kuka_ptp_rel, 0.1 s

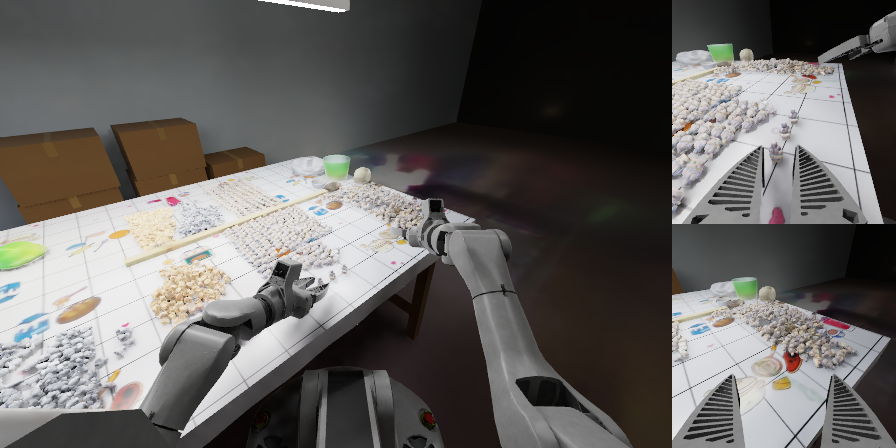R joints -68 1 0 -101 1 -55 0, 506 -220 93, 88 2 -47, 1 -100 -2, 119. L joints 96 13 9 -121 -2 43 -19, 328 73 28, 79 -42 -44, -48 -88 -2, 39. Base. Camera -240 25 558, 86 0 -51, 0 -100 0

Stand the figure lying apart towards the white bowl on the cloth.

R: GRIP(119.4)
L: PTP_REL {A1 -1.00, A2 3.51, A3 1.05, A4 -1.05, A5 1.31, A6 0.35, A7 -2.00}
L: GRIP(39.8)
